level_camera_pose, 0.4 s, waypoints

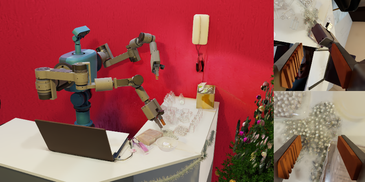R 146 759 1509, 54 79 -28, -41 -4 -91, 40. L 128 538 1754, 8 67 -74, 3 -75 -67, 31. Camera 821, 0 34 94, 100 0 0
R537690627554579472459496409040 L532635688508567426503425433031

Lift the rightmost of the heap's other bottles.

R533686658565569469458500409039 L532635688508566426503425433031
